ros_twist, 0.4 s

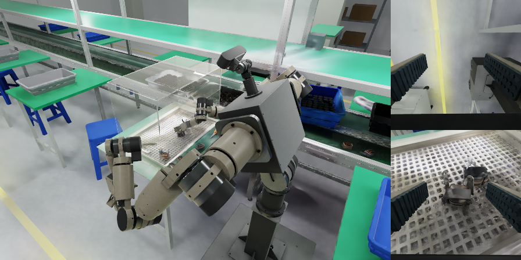R 559 -157 73, 71 -29 -65, -38 -92 -1, 74. L 371 455 91, -2 1 -100, 1 -100 -1, 75. Camera -255 806 923, 48 -67 -56, -81 -59 0

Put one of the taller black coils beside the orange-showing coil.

right_twist: {linear: {x: 0.023, y: -0.010, z: -0.049}, angular: {x: -0.01, y: 0.01, z: -0.04}}
right_gripper: {position: 0.073}
left_twist: {linear: {x: 0.000, y: 0.000, z: 0.000}, angular: {x: 0.00, y: 0.00, z: 0.00}}
left_gripper: {position: 0.075}
